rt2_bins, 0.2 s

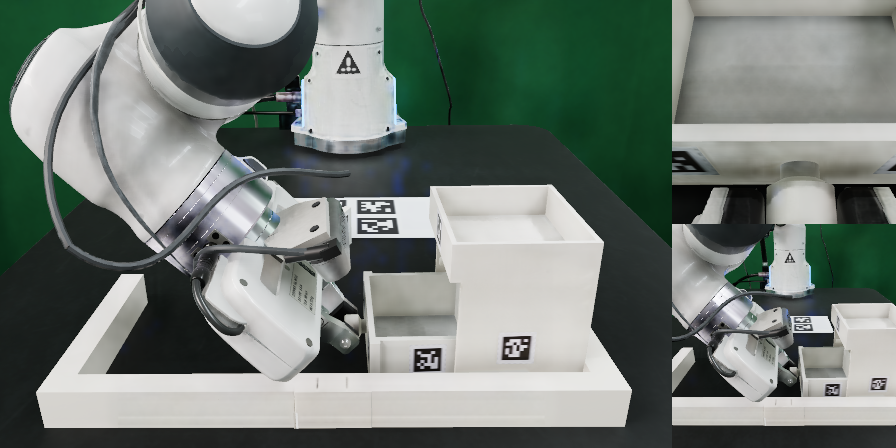R 587 -25 30, 1 72 -69, 100 -2 0, 18. Camera 1018 -33 296, -92 1 -39, 2 100 -2

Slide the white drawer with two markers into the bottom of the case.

0 128 128 128 128 128 128 255
